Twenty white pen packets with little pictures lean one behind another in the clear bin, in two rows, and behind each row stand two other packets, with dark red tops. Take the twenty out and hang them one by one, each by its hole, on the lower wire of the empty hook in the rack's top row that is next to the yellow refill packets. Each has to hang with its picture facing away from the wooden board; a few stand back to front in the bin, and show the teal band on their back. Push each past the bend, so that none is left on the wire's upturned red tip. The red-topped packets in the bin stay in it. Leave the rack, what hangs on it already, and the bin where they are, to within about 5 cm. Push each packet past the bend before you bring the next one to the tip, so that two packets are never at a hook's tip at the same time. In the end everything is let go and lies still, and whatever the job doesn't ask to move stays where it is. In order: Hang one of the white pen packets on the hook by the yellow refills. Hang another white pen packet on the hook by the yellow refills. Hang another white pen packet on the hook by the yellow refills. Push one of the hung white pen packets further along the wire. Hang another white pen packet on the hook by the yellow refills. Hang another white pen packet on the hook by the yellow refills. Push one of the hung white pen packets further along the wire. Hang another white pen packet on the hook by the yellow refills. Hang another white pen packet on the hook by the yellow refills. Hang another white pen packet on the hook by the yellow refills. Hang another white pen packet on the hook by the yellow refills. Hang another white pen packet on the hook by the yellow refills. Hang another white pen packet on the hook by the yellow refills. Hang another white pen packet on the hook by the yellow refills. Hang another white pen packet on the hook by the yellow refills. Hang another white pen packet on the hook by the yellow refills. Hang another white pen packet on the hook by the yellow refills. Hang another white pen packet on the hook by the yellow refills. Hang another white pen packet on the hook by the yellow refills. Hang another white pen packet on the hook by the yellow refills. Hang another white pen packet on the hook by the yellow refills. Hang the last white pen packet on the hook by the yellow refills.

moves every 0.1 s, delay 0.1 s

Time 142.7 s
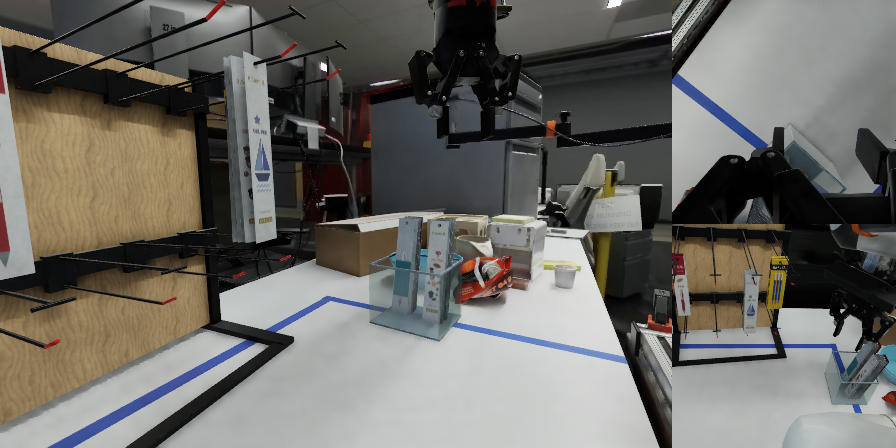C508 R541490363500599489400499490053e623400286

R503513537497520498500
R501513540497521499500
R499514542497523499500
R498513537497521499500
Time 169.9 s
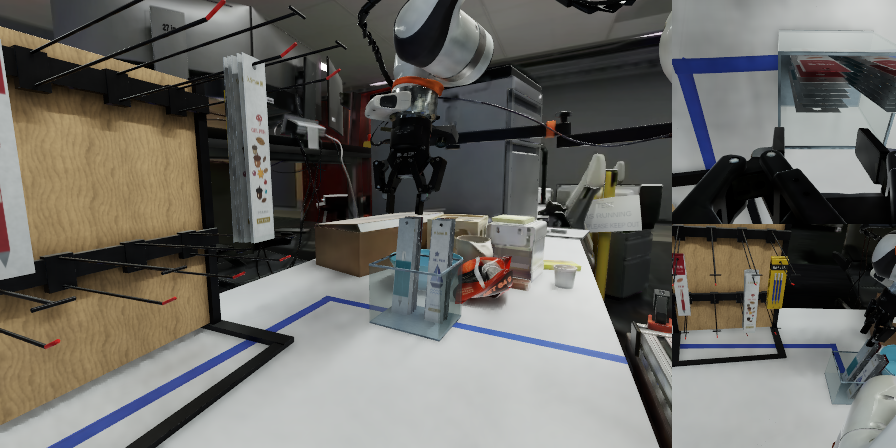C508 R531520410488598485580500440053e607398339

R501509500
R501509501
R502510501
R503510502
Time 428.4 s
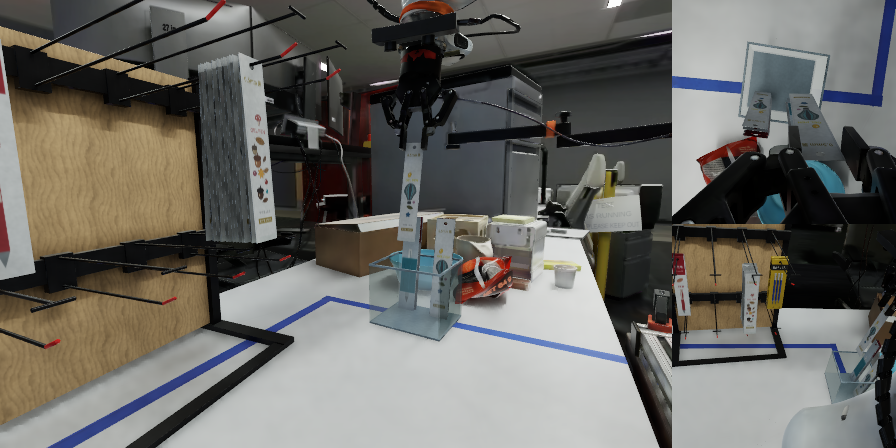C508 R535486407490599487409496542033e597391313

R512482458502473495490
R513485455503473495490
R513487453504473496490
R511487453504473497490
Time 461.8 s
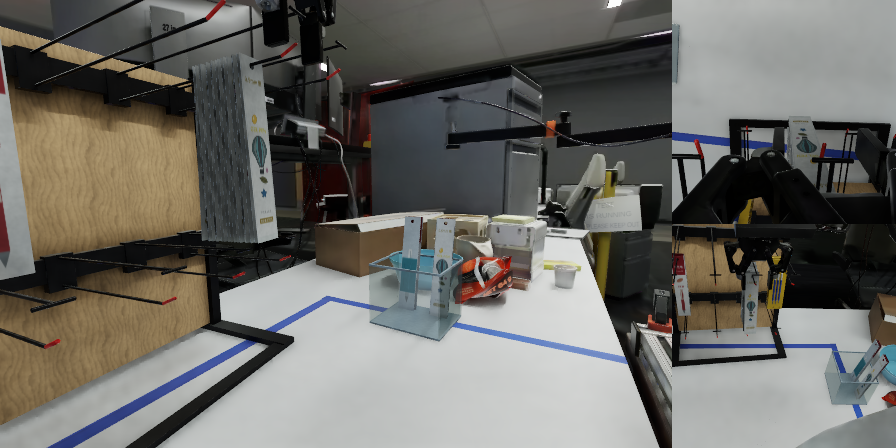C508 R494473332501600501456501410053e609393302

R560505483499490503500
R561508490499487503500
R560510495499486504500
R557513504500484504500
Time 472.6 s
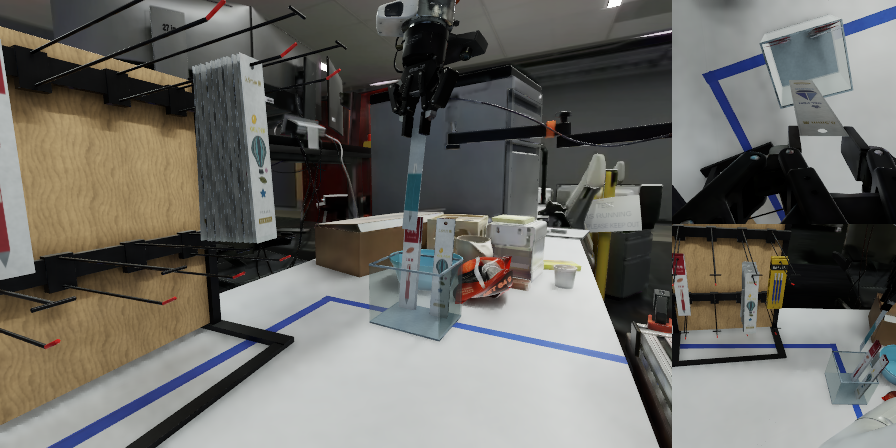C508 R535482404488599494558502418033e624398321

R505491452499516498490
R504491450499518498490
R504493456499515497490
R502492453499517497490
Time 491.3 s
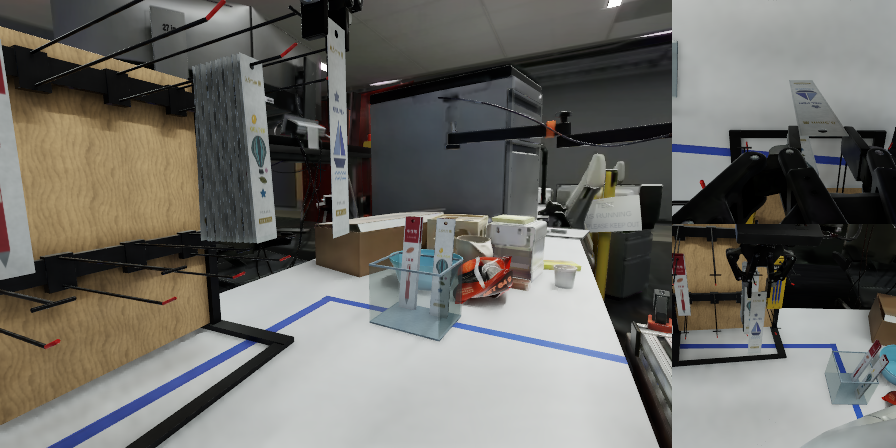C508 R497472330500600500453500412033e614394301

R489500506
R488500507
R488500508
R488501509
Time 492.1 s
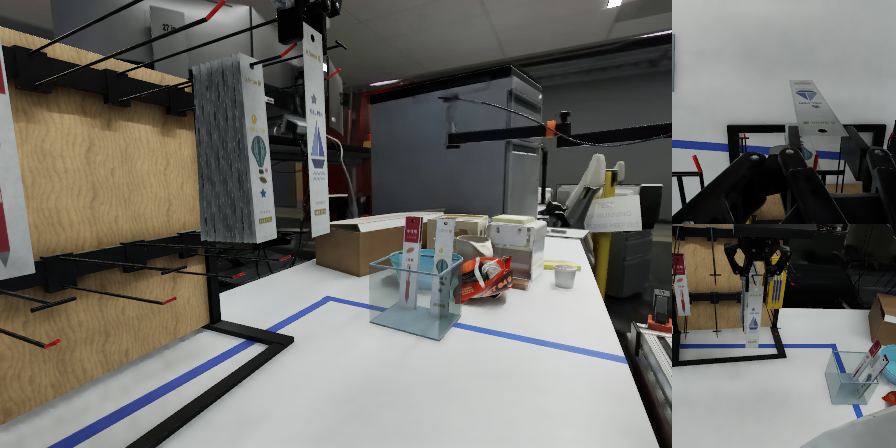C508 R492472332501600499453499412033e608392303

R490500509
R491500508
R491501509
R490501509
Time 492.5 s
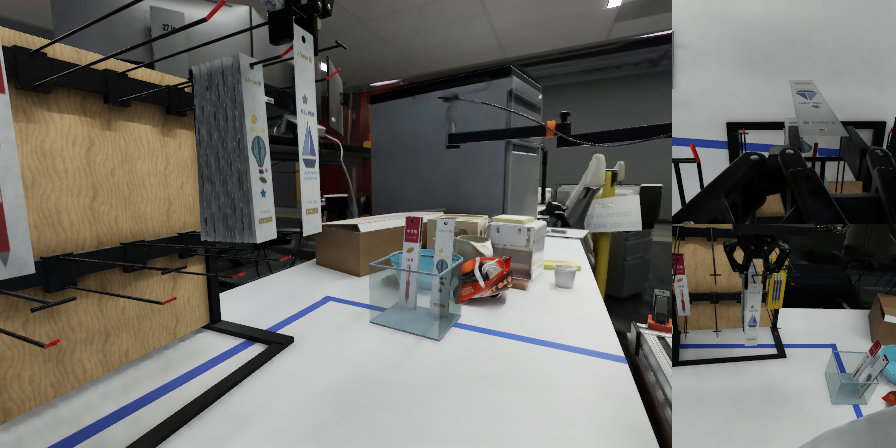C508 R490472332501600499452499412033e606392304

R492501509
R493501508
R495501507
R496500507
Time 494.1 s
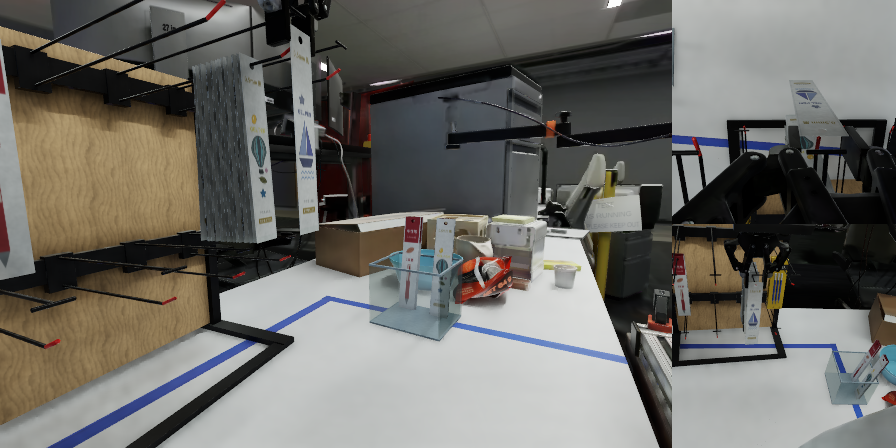C508 R491472333501600499453499412033e606392304

R519503491
R518504491
R518504490
R518504489
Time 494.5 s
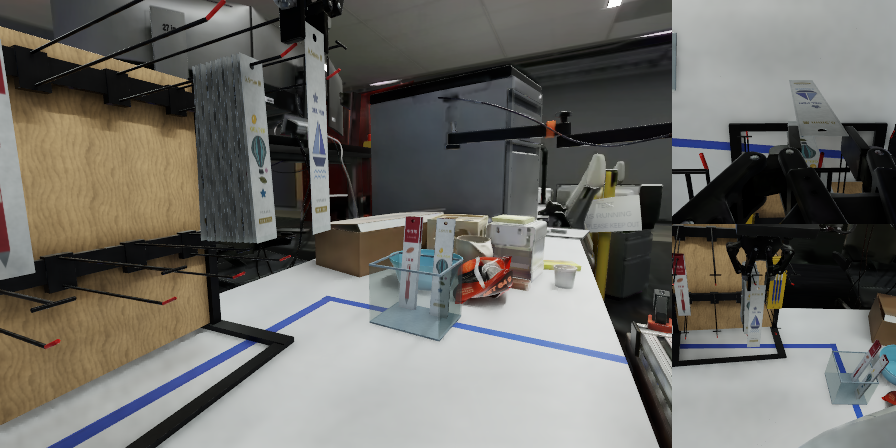C508 R494472332500600499453499412033e610393303

R518504488
R517504489
R514504490
R512504491
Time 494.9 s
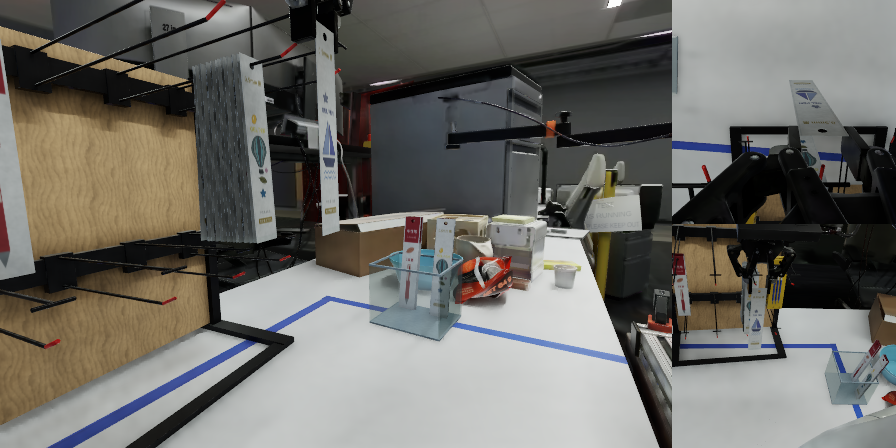C508 R496472331500600500453500412033e612393302

R510503492
R509503492
R509503492
R508503492
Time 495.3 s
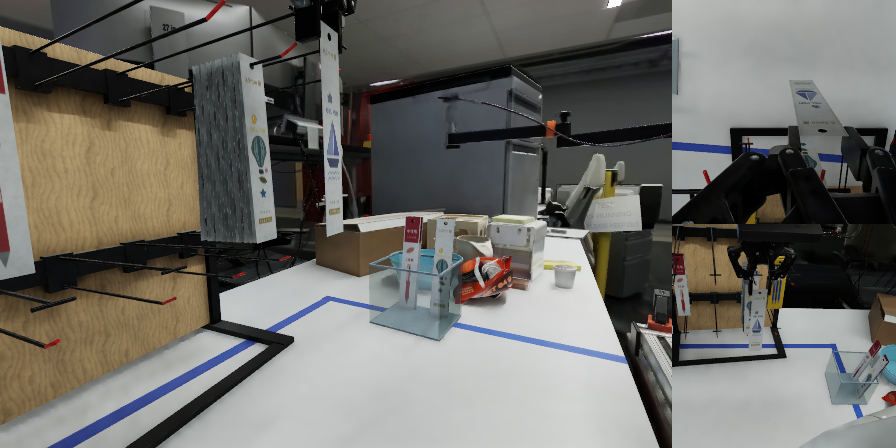C508 R497472331500600500453500412033e613394301

R506502494
R503501496
R501500498
hold
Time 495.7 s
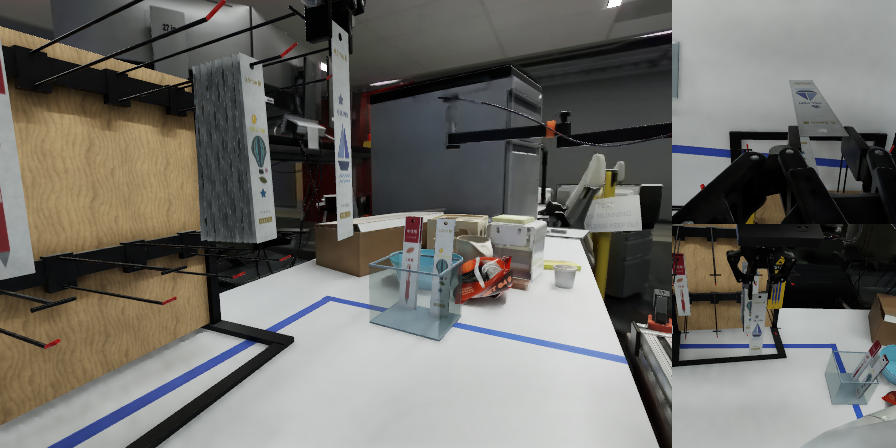C508 R499473329500600500454500411033e615394301

R498500500
R497500500
R497500500
R497500500
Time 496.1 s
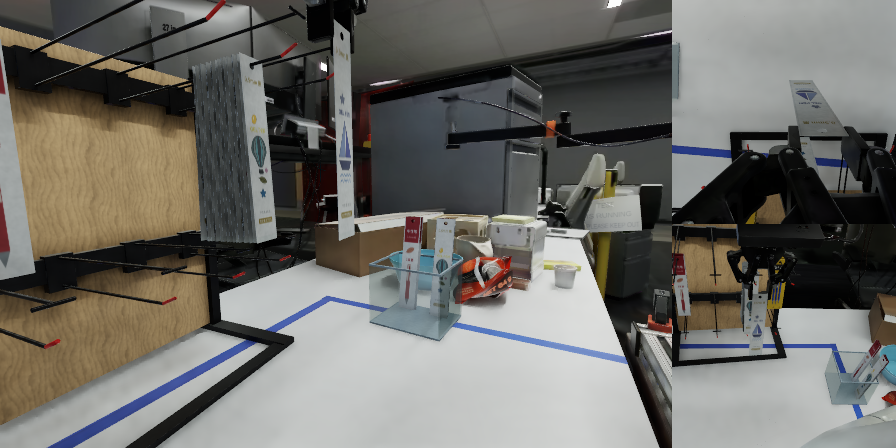C508 R499473329500600500454500411033e616394301

R497500500
R497500500
R497500500
R498500500
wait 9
R498500501
R495500503
R492500504
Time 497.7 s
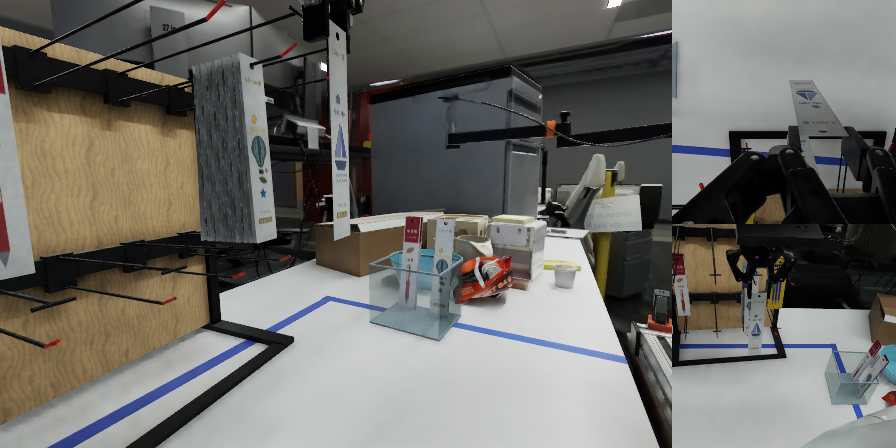C508 R498472329500600500453500412033e614394301

R490501505
R489501506
R488501507
R488500507
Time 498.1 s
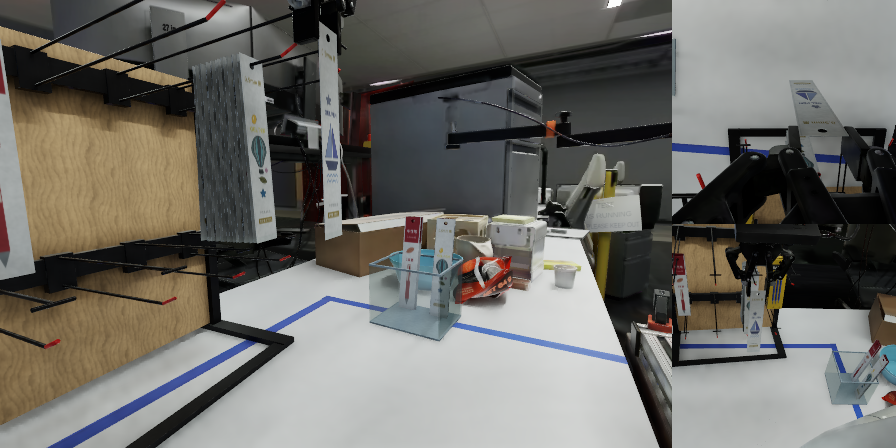C508 R495473331500600499453499412033e612393302

R488500508
R489500508
R489500508
R492500507
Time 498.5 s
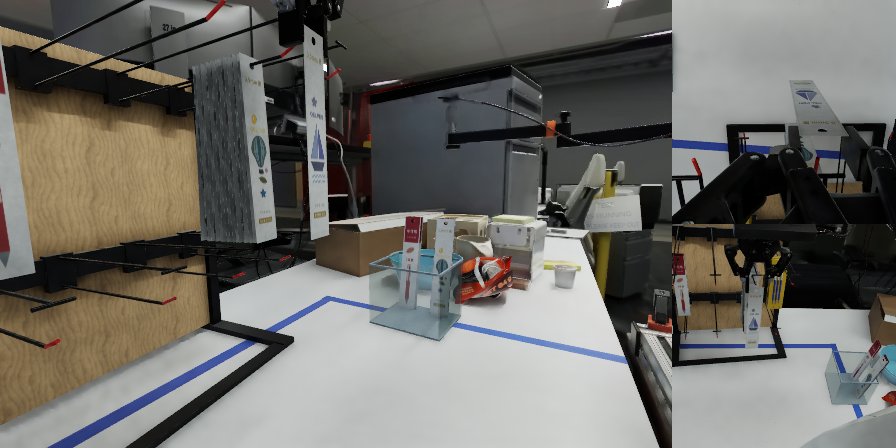C508 R492473332500600499452499412033e609393303

R493500507
R493500508
R494500508
R493500508
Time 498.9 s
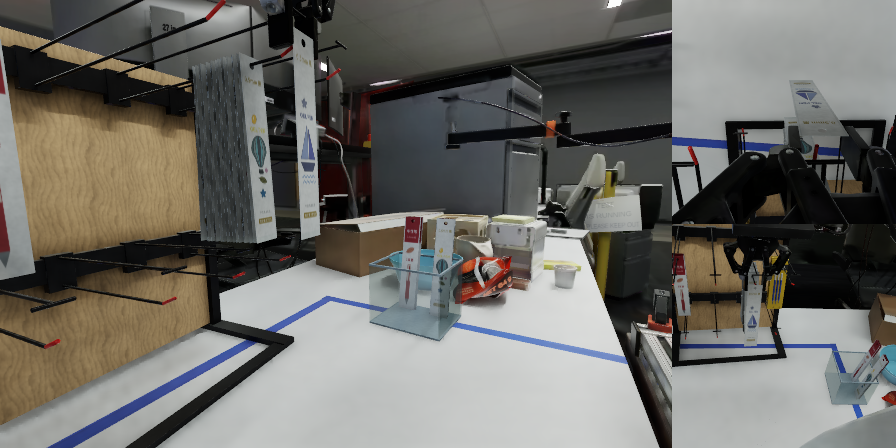C508 R490473333500600499452499412033e606392304

R493500508
R494500508
R496500507
R497500507
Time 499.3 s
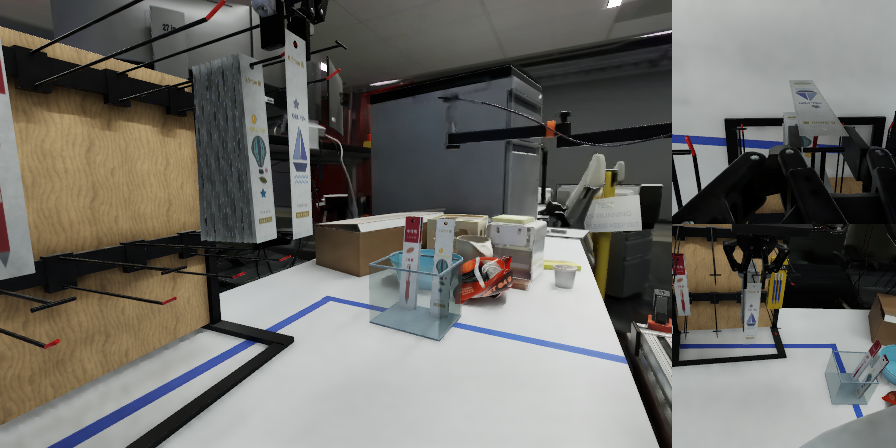C508 R489473333500600498452499412033e605392304

R497500507
R497500507
R497500507
R497500507
R497500507
R497500507
R497500507
R504499503
R511498500
R517497497
R521497495
R525497493
R525499493
R525500492
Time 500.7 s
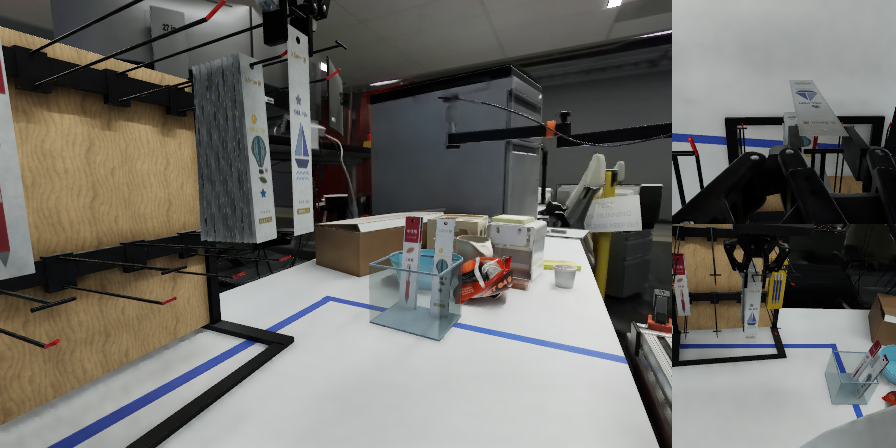C508 R490471333499600499452498412033e607392304

R525501491
R525501490
R526501489
R526501489
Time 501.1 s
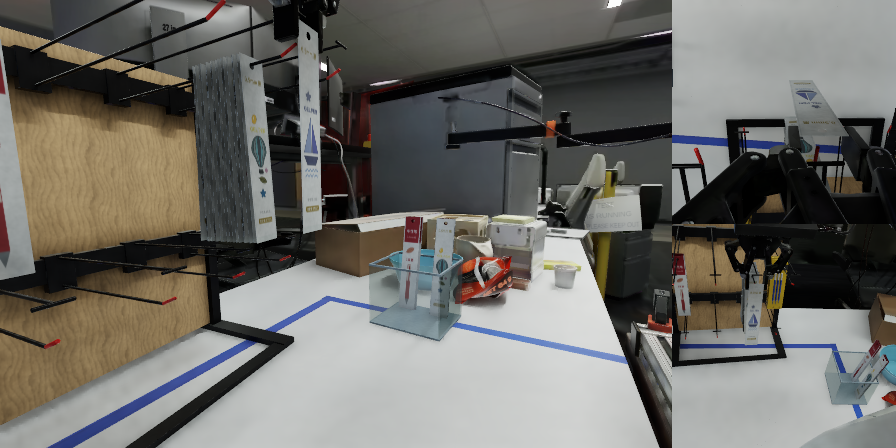C508 R492471332498600499452499412033e610393303

R524501490
R522502491
R519502492
R518503493
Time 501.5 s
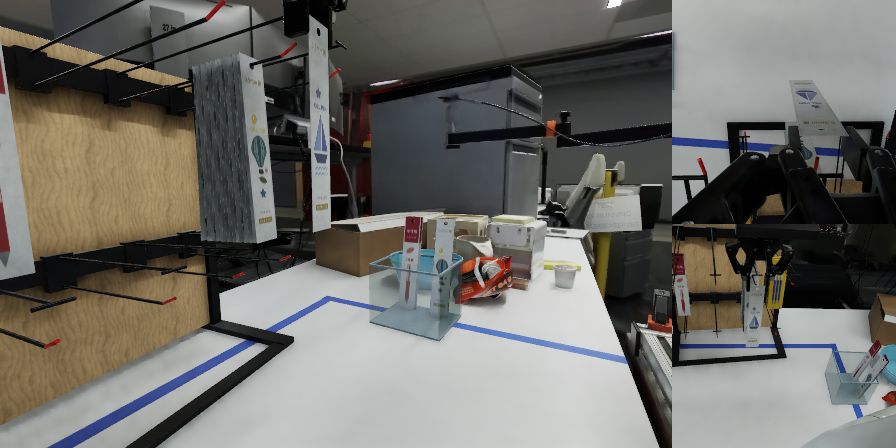C508 R494471331498600500453499412033e612393302

R517503493
R516503493
R514502494
R510500496
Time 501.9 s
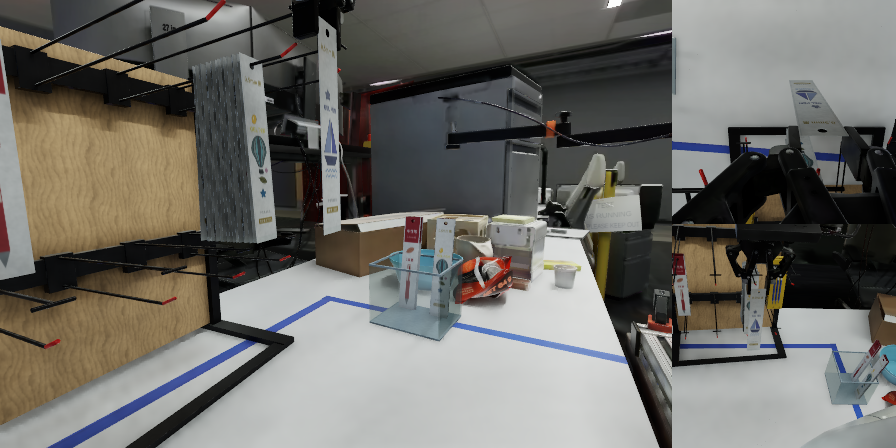C508 R497472330500600500453500412033e614394301

R505500498
hold
hold
R498500501
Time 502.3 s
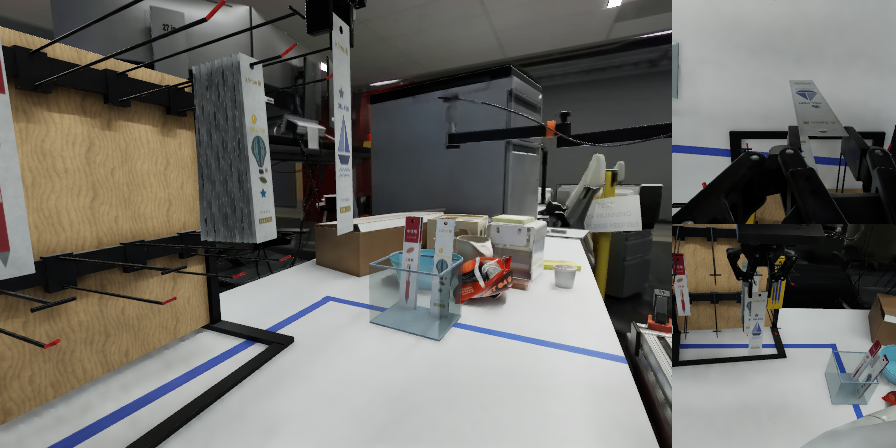C508 R499471329500600500453500412033e616394301

R498500501
R497500501
R497500501
R497500501
R497500501
R497500501
R497500501
R497499501
R497498501
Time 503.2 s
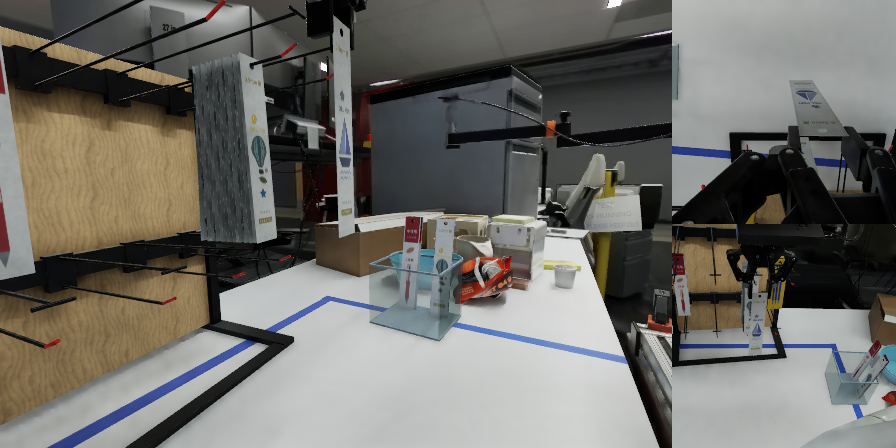C508 R499472329500600500453500412033e615394301

R498498501
R499498500
hold
hold
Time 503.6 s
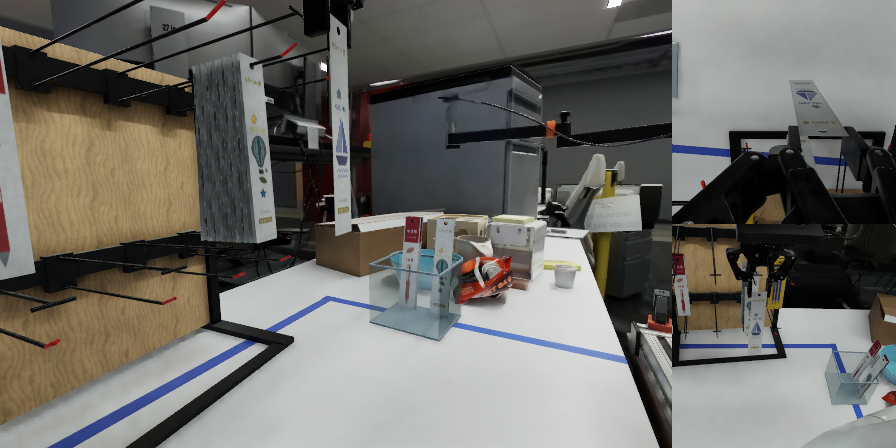C508 R498471329500600500453500411033e615394301

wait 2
R498500502
R495500503
R492501505
R489501506
R488501507
R487501508
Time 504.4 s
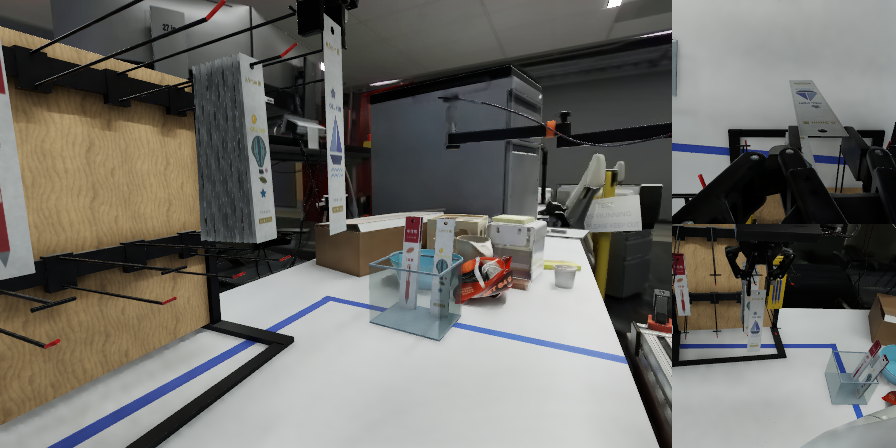C508 R496471330500600500454500411033e613394302

R487501509
R487500510
R487500511
R487500511
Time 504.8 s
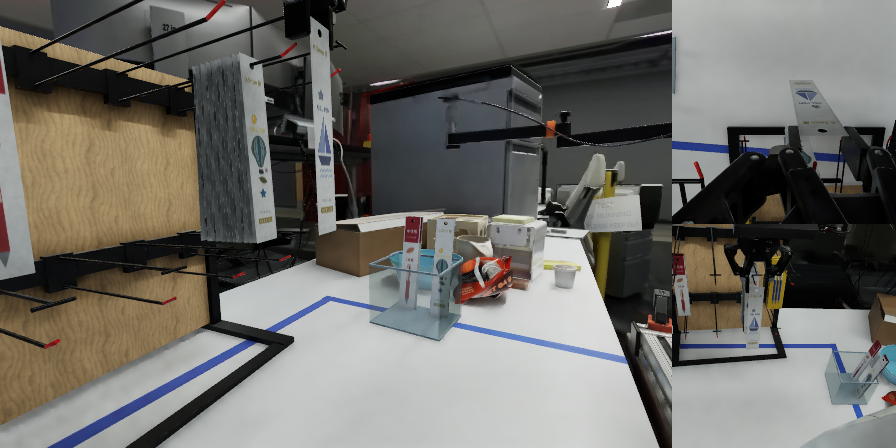C508 R494471331501600499453500412033e610393302

R489501509
R489501509
R489501509
R490501509
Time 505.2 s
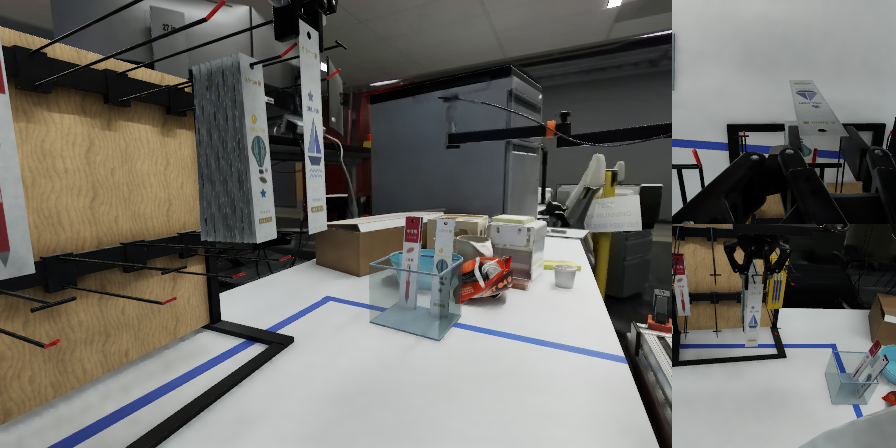C508 R491471332501600499453499412033e607392303

R490501510
R489501510
R491501510
R492501509
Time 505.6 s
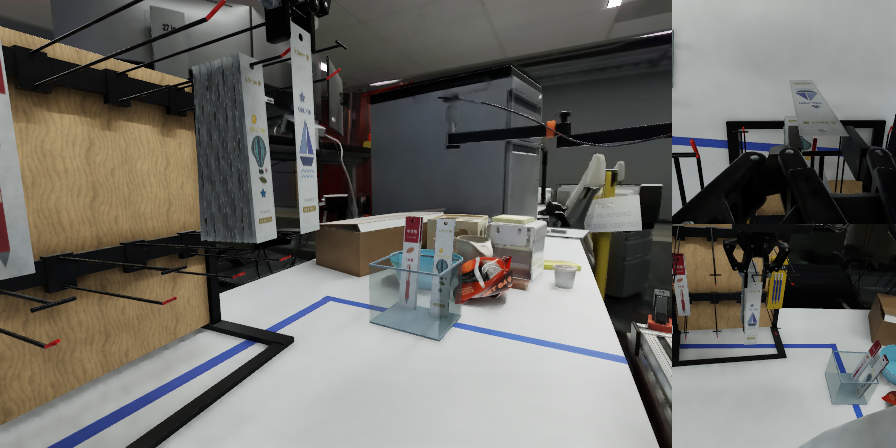C508 R490471333501600499452499412033e605392304

R494501508
R495500507
R496500507
R497500507
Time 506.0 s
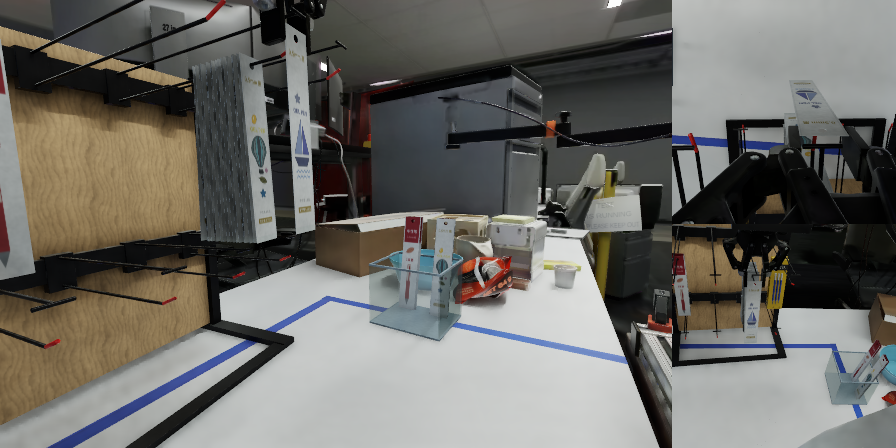C508 R489471333501600499452499412033e604392304

R497500507
R497500506
R497500506
R497500506
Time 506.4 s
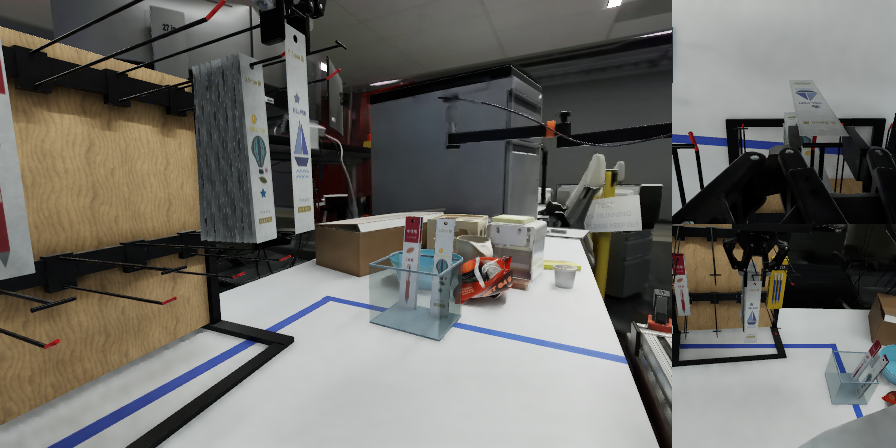C508 R489471333501600499453499412033e605392304

R504501503
R511501499
R516501496
R520502493
R523502490
R520503491
R519503490
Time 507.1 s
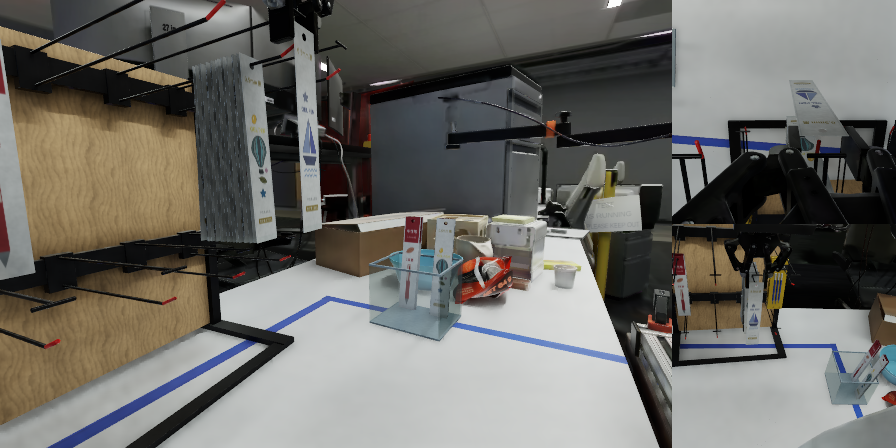C508 R492471333501600499453500412033e607392303

R518503489
R518504488
R518504488
R518504487
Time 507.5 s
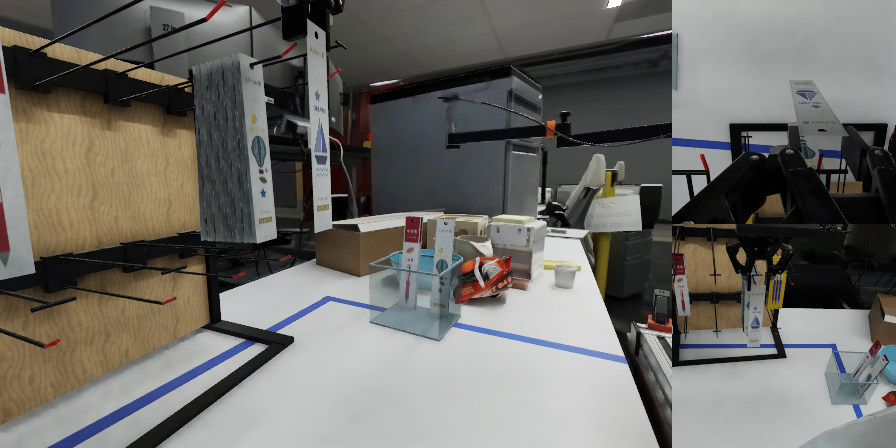C508 R494471332500600500453500412033e610393302

R516503488
R514503489
R512503490
R510503491
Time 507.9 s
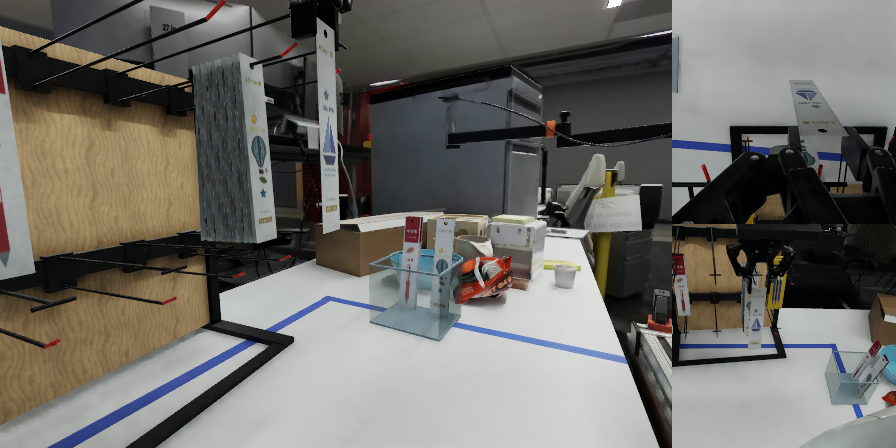C508 R496471331500600500453500412033e612393302

R510503491
R509503491
R508503492
R506501494
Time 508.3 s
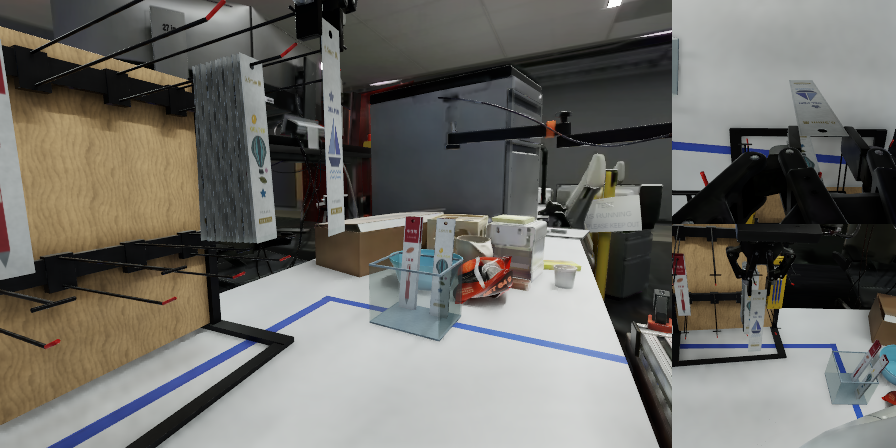C508 R497472330500600500454500411033e614394301

R503500496
R501500498
hold
R498500499
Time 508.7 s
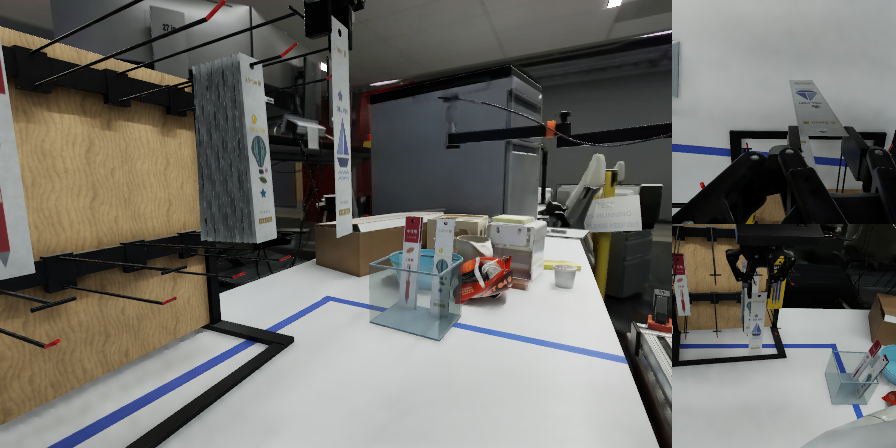C508 R499472329500600501454500411033e615394301

R498500499
R498500499
R498500500
R498500500
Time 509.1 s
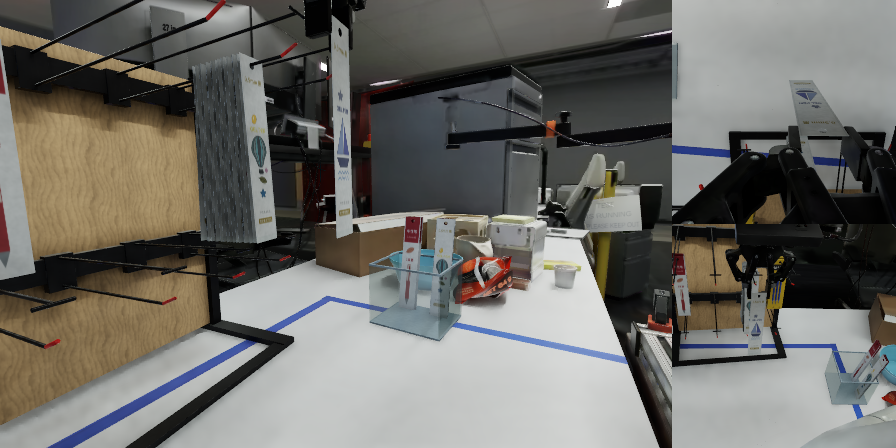C508 R499472329500600500453500412033e616394301

R498500500
R498500500
R498500501
R498500501
R498500501
R498500501
R498499501
R498499501
R498498501
R498499501
R499499500
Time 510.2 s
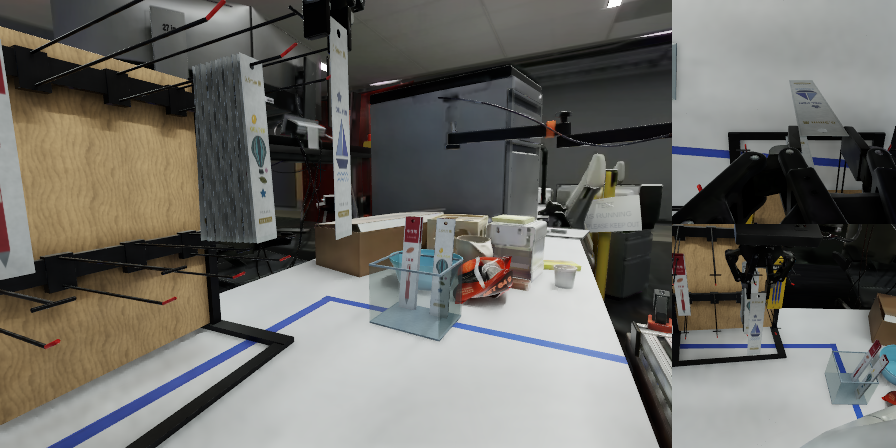C508 R498472329500600500453500412033e615394301

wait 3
R497500502
R494500503
R492500505
R490501506
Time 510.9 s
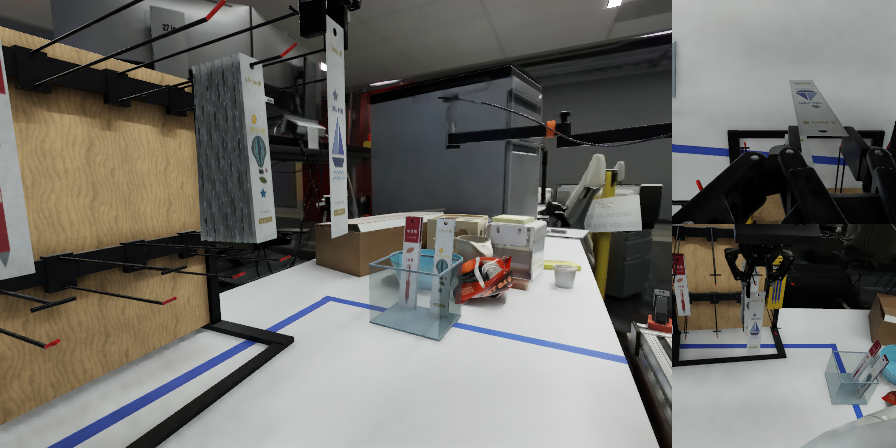C508 R497472329500600500453500412033e614394301

R490501507
R490501508
R490500509
R490500510
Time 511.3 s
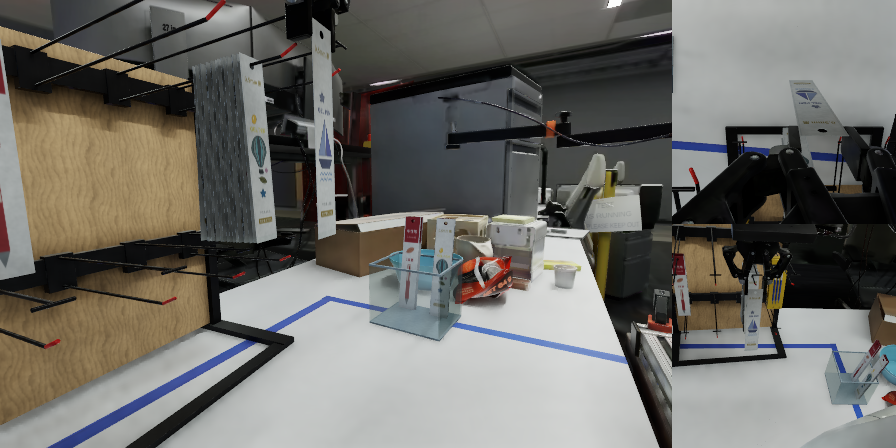C508 R494472330500600500453499412033e611393302

R490499511
R489499511
R489499511
R486499513
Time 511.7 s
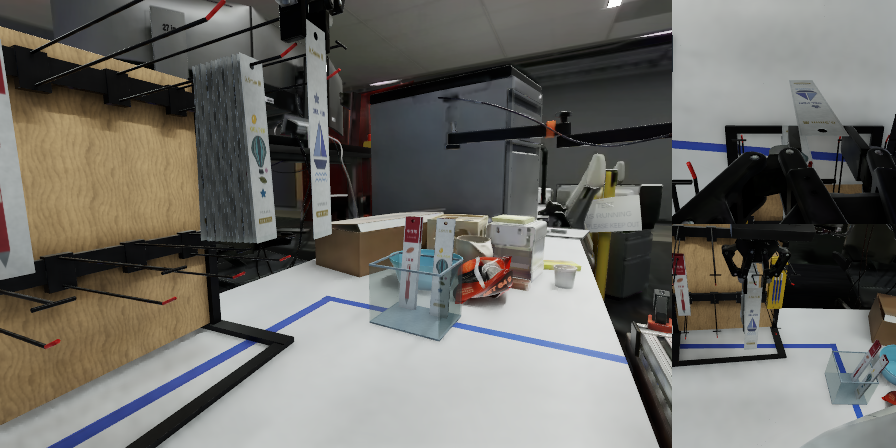C508 R493472330500600499453500412033e610393302

R484499514
R483499515
R480499516
R478500517
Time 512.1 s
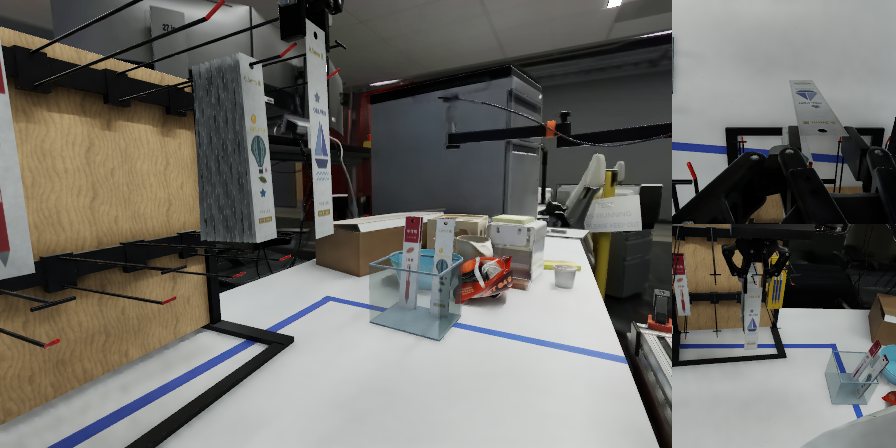C508 R493472330501600499453500412033e609393303

R479501517
R479502516
R481503516
R482504515
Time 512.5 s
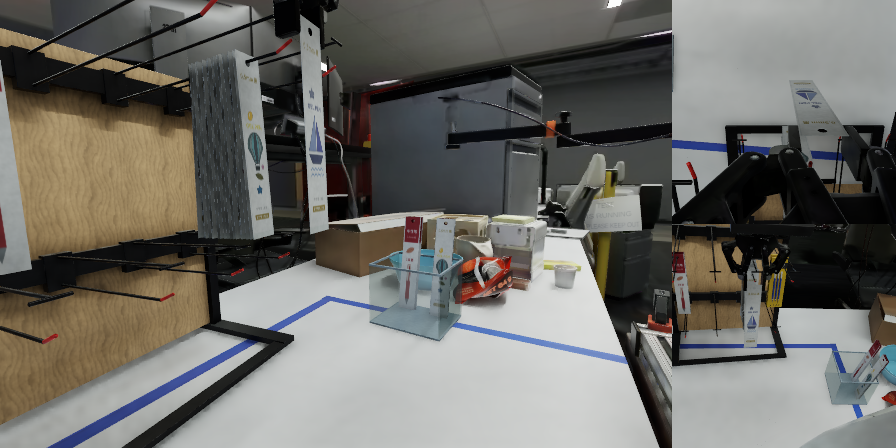C508 R492471331501600499453500412033e608392303

R483504515
R483505515
R483505515
R483505515
R483505515
R483505515
R483505515
R483505514
R492504510
R499504507
